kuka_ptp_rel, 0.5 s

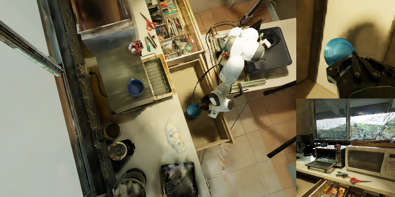R joints 32 26 21 -134 -73 146 10, 324 370 125, 38 -15 -91, -90 -30 -33, 4. Camera 796 507 1773, -3 -18 -98, -98 19 0

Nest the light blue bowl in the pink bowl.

PTP_REL {A1 0.83, A2 2.83, A3 -1.12, A4 1.48, A5 -2.38, A6 0.30, A7 2.40}
GRIP(0.5)
